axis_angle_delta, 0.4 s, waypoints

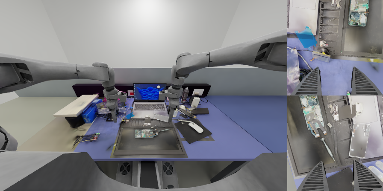R 210 -168 130, 1 0 -100, 99 -17 1, 73. L 218 236 117, 1 0 -100, -100 -9 -1, 80. Base. Camera -236 26 573, 86 0 -51, 0 -100 0

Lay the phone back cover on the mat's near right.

right position: 8.2 1.4 -6.0; rotation: -0.14 -0.55 -0.82 9.3; gripper: 7.3
left position: 0.0 0.0 0.0; rotation: -0.36 -0.86 0.36 0.1; gripper: 8.2
base: 0.2 0.0 0.0
